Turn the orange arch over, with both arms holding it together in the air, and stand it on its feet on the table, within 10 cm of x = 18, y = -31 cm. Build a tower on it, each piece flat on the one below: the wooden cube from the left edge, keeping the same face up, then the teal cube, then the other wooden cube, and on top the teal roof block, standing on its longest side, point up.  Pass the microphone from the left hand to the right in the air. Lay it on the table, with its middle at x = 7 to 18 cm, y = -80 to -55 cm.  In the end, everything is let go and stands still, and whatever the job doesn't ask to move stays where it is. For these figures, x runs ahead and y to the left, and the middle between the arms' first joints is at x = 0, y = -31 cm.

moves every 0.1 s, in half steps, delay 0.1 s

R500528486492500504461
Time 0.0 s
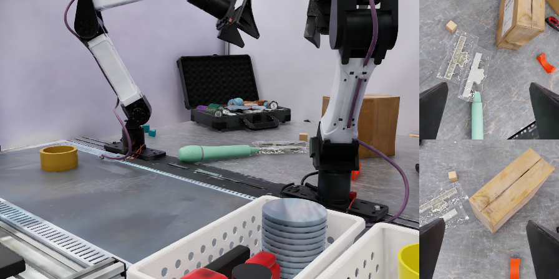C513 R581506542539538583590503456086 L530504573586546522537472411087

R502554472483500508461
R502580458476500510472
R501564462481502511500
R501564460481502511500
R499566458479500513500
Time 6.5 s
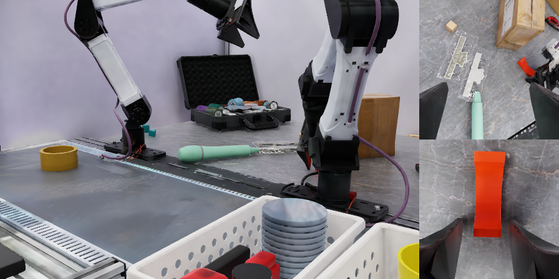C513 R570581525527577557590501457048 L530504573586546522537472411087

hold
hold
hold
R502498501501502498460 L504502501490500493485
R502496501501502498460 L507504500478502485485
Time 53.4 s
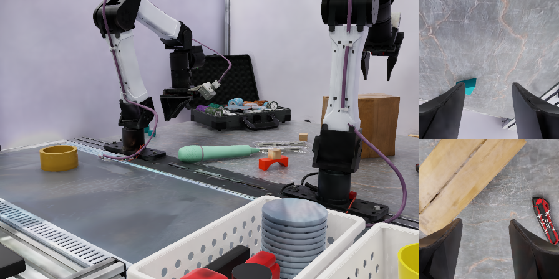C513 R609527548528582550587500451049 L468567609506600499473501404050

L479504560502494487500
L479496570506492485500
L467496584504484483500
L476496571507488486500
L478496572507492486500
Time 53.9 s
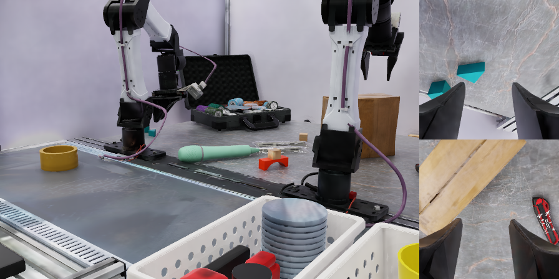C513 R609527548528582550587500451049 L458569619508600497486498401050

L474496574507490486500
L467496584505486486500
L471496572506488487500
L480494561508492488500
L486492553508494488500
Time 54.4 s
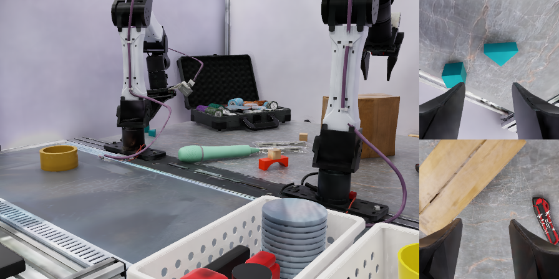C513 R609527548528582550587500451049 L451570628512599497495497400050

L484492552507494490500
L484494549507494490500
L489496538506496492500
L492494533506496492500
L495492533506496492500
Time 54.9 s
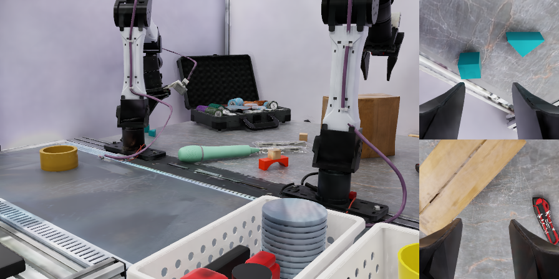C513 R609527548528582550587500451049 L447571634514599498501498400050

L495492533506496492500
L494492530506496492500
L494494527506498492500
L497494522504498493500
L501492520504500493500
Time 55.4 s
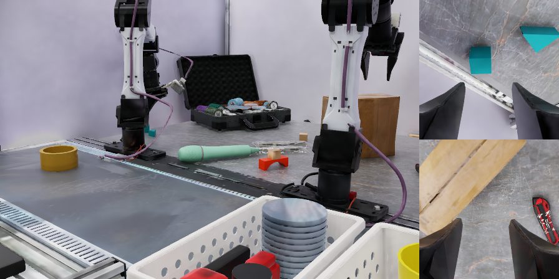C513 R609527548528582550587500451049 L445571637515599499505498400050

L503492517504502493500
L504492515504502493500
L504492512504502493500
L505492513504502493500
L504492512504502493500
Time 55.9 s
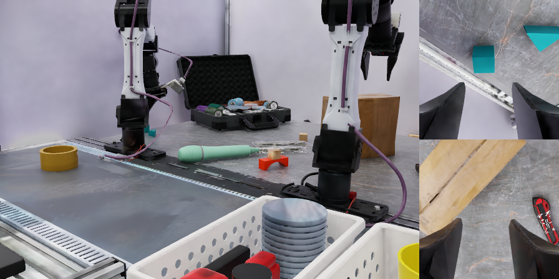C513 R609527548528582550587500451049 L445570638516599499504499400050

L504496508
L502500504
hold
hold
hold
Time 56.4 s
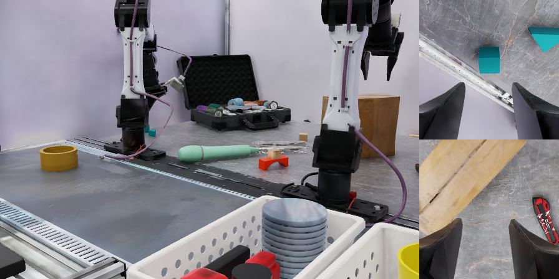C513 R609527548528582550587500451049 L446570639518598500503500400050

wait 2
L500518500501498503500
L500534500
L500546500501496503500
L500552493
L500548490
L500540493
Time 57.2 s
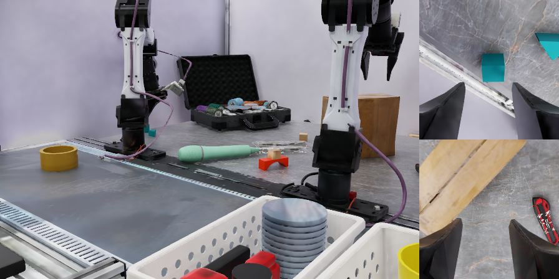C513 R609527548528582550587500451049 L446575640518598501503500400050

L500536493
L500536490
L501536488499494502500
L502536487496494502500
L502530487496494502500
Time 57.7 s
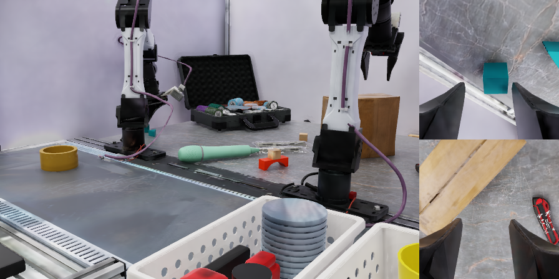C513 R609527548528582550587500451049 L446579641518598502504502400050

L502524487
L500518486
L501516484
L501516481
L501512484
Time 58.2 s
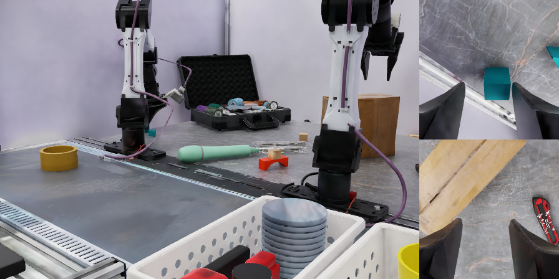C513 R609527548528582550587500451049 L446581641518598502505501400050

L498506492
hold
hold
hold
hold
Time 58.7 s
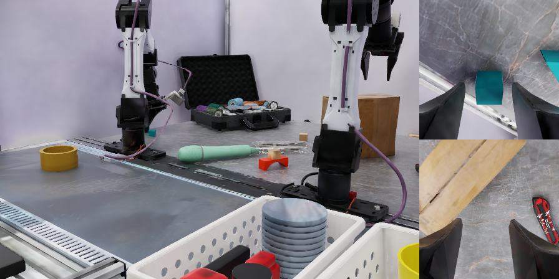C513 R609527548528582550587500451049 L446581640518598501507500400050

hold
hold
L501500498500502500460
L501498498500502500460
L501498498500502500462
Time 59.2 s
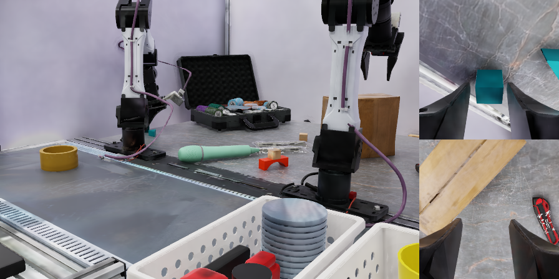C513 R609527548528582550587500451049 L445582640517598501507500400025

L500498500500500500477
L500498500500500500477
L500496500500500500477
L501458498
L501420498
L521414480503498499490
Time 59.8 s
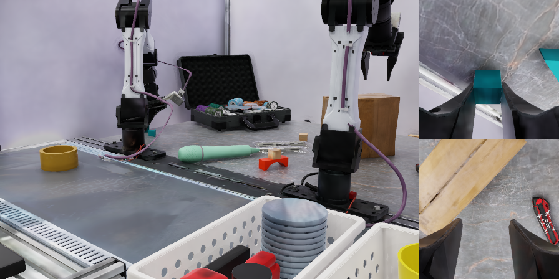C513 R609527548528582550587500451049 L445581638517598498507496400025

L540414469507496500490
L556432446506494499490
L547460445500492500490
L545478434496488499490
L546484432496484499490
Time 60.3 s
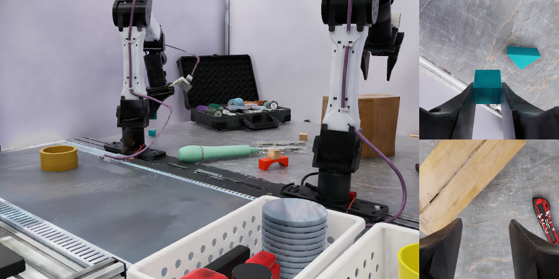C513 R609527548528582550587500451049 L454569632517598502506501400025

L555480426497484501490
L546478442498486499490
L544478445499484497490
L545484441498482499490
L553484429498482499490
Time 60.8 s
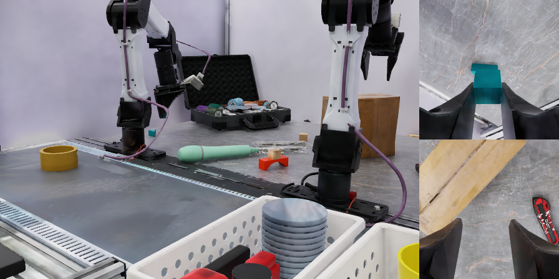C513 R609527548528582550587500451049 L464566620517598502511500401025

L548484440498484499490
L544482443500482500490
L544486443500480500490
L551486431499480502490
L544488443498482499490
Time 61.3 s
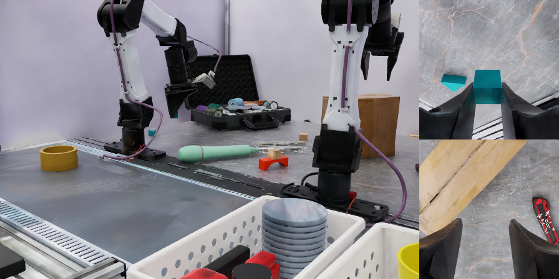C513 R609527548528582550587500451049 L475564608517598503513500401025

L541486446498480499490
L544490445498478499490
L554488435500478500490
L544488445501482498490
L543488447501478498490
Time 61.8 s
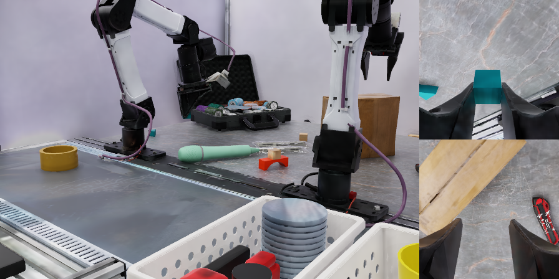C513 R609527548528582550587500451049 L485562596517599502516499401025

L547488448501478498490
L558486440501478498490
L553486454502482497490
L557484459503478495490
L567480458504476493490
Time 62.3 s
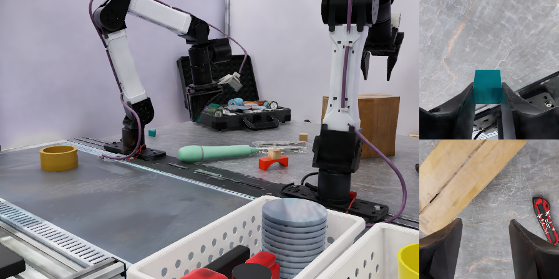C513 R609527548527582550587500451049 L491562583513599501522498402025

L580476450506478492490
L573478460504482491490
L573480460504480491490
L577480458505478489490
L586478447505480489490
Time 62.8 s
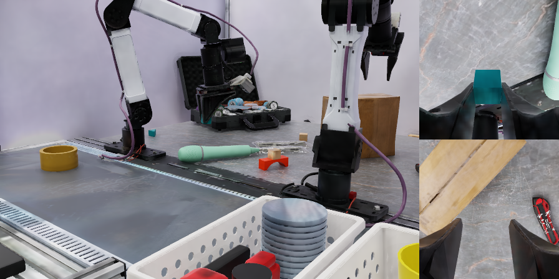C513 R609527548528582550587500451049 L500561573511599503528499404025

L576480455503482488490
L578480456503480488490
L579482454503480488490
L590482445503480488490
L576484452502484489490
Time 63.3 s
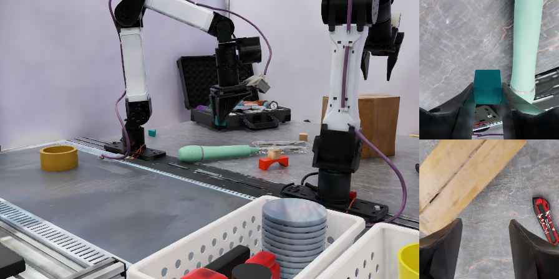C513 R609527548528582550587500451049 L511561562511599504533500406025

L576484452502482489490
L577484451502482489490
L586484440503484488490
L571486449502486489490
L568488449503486492490
